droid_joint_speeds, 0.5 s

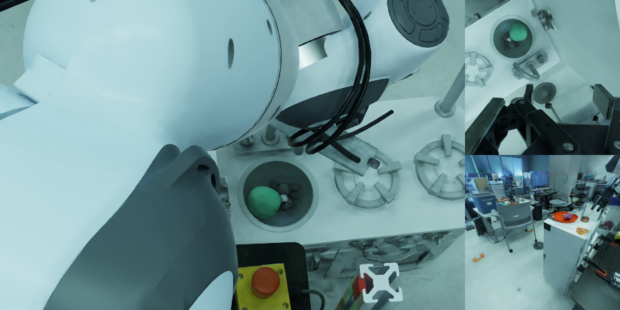R joints -15 17 -19 -127 40 141 -40, 492 -268 42, 23 24 -94, 37 87 31, 71. Camera 64 -173 822, 42 -1 -91, -2 -100 0

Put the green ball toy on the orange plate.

[-0.08, 0.69, 0.06, 0.37, 0.29, 0.04, 0.62, 0.19]
